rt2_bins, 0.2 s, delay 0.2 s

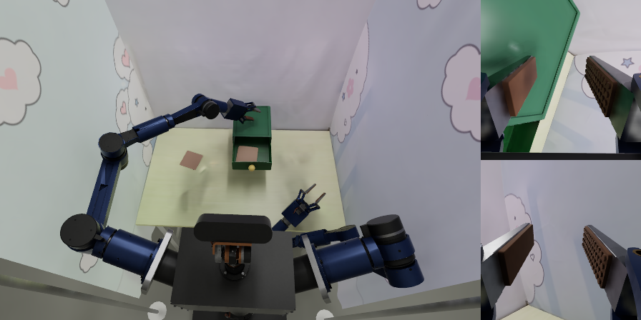R 327 -323 222, 57 -67 47, -65 -72 -24, 46. L 679 -48 286, 38 -66 -64, 32 -56 77, 45. Camera -187 -29 1282, 52 3 -85, 4 -100 -1

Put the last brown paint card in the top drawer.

0 128 128 128 129 128 128 102 128 128 128 128 128 128 103
